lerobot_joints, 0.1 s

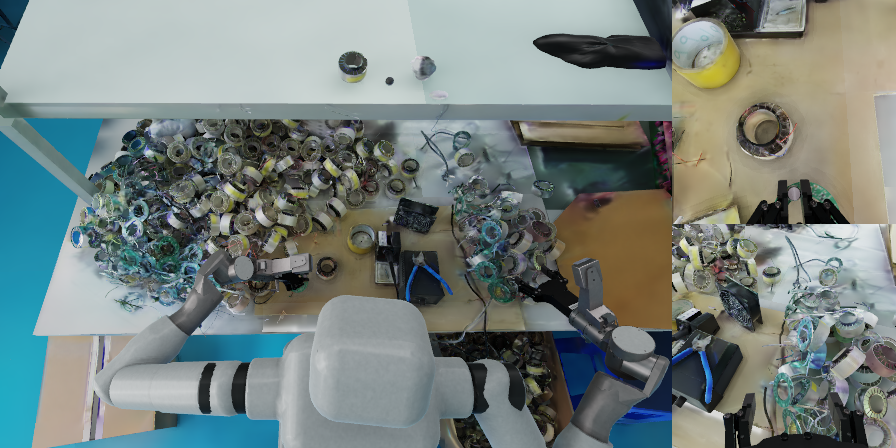R joints -55 30 81 -126 33 42 67, 259 -448 248, 76 30 -58, 36 -93 -1, 70. L joints -3 61 26 -123 -10 28 -53, 312 123 61, 14 -62 -77, -99 -8 -12, 11. Camera -26 52 1165, 42 -2 -91, 0 -100 2
{"right_j1.pos": -54.6, "right_j2.pos": 30.0, "right_j3.pos": 80.5, "right_j4.pos": -126.3, "right_j5.pos": 33.4, "right_j6.pos": 42.0, "right_j7.pos": 66.7, "right_grip.pos": 100, "left_j1.pos": -3.4, "left_j2.pos": 61.1, "left_j3.pos": 26.2, "left_j4.pos": -122.6, "left_j5.pos": -9.7, "left_j6.pos": 28.1, "left_j7.pos": -53.4, "left_grip.pos": 16}

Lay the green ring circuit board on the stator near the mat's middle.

{"right_j1.pos": -54.6, "right_j2.pos": 30.0, "right_j3.pos": 80.5, "right_j4.pos": -126.3, "right_j5.pos": 33.4, "right_j6.pos": 42.0, "right_j7.pos": 66.7, "right_grip.pos": 100, "left_j1.pos": -14.2, "left_j2.pos": 55.4, "left_j3.pos": 35.1, "left_j4.pos": -121.2, "left_j5.pos": -18.4, "left_j6.pos": 40.9, "left_j7.pos": -43.4, "left_grip.pos": 6}
